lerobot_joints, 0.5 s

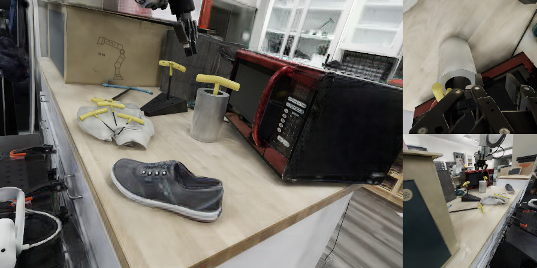R joints 14 -3 -9 -120 -18 133 69, 608 9 255, 31 -19 -93, 79 59 14, 37. Camera 144 -657 307, 61 70 -38, 79 -59 18
{"j1.pos": 13.8, "j2.pos": -3.2, "j3.pos": -9.0, "j4.pos": -120.1, "j5.pos": -18.5, "j6.pos": 133.1, "j7.pos": 69.4, "grip.pos": 42}

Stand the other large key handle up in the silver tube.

{"j1.pos": 18.1, "j2.pos": 5.6, "j3.pos": -4.5, "j4.pos": -108.8, "j5.pos": -21.6, "j6.pos": 122.5, "j7.pos": 84.2, "grip.pos": 48}
